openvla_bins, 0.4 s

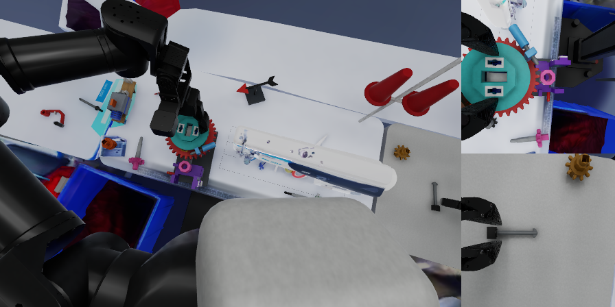R 762 171 786, 7 1 100, 98 18 -8, 27. L -128 -71 685, -5 44 89, -98 -18 4, 70. Camera 863, 0 -20 -98

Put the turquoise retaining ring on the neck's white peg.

128 128 128 128 128 128 74 128 129 132 128 128 128 155
